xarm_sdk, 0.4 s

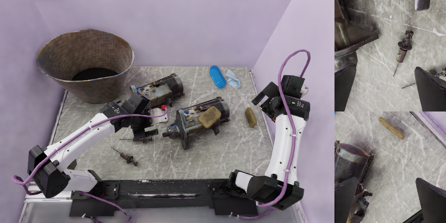R 258 -407 274, 54 -34 -77, -69 -70 -18, 88. L 241 95 186, 36 -39 -85, -93 -22 -29, 88. Camera -165 20 960, 52 -3 -86, -1 -100 3
right.set_servo_cartesian([257.9, -407.5, 273.7, -166.9, -38.1, -52.8])
right.set_gripper_position(846)
left.set_servo_cartesian([241.4, 94.9, 186.2, -161.0, -26.4, -85.6])
left.set_gripper_position(847)

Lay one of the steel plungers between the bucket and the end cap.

right.set_servo_cartesian([257.7, -407.4, 273.5, -166.9, -38.1, -52.7])
right.set_gripper_position(850)
left.set_servo_cartesian([225.3, 179.3, 96.3, -169.3, -26.9, -95.9])
